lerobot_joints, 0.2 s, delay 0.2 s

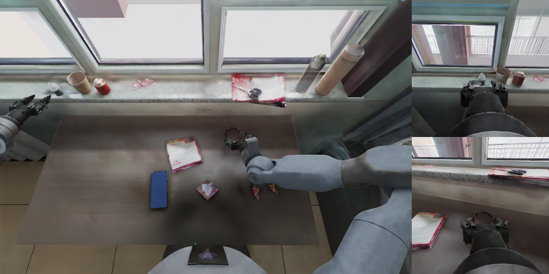R joints -152 -48 77 106 103 17 41, 569 -125 44, 77 22 -60, 27 -96 -1, 83. L joints 147 7 -100 -65 -91 4 19, 640 667 249, 92 0 -38, -1 -100 0, 64. Camera 150 0 906, 43 1 -91, 0 -100 -1
{"right_j1.pos": -151.6, "right_j2.pos": -48.3, "right_j3.pos": 77.0, "right_j4.pos": 106.2, "right_j5.pos": 103.2, "right_j6.pos": 17.4, "right_j7.pos": 41.0, "right_grip.pos": 81, "left_j1.pos": 147.4, "left_j2.pos": 7.1, "left_j3.pos": -99.8, "left_j4.pos": -64.8, "left_j5.pos": -91.5, "left_j6.pos": 4.1, "left_j7.pos": 18.7, "left_grip.pos": 62}

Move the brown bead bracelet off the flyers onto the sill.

{"right_j1.pos": -153.8, "right_j2.pos": -49.0, "right_j3.pos": 76.6, "right_j4.pos": 103.8, "right_j5.pos": 102.3, "right_j6.pos": 18.8, "right_j7.pos": 40.1, "right_grip.pos": 77, "left_j1.pos": 147.4, "left_j2.pos": 7.1, "left_j3.pos": -99.8, "left_j4.pos": -64.8, "left_j5.pos": -91.5, "left_j6.pos": 4.1, "left_j7.pos": 18.7, "left_grip.pos": 61}
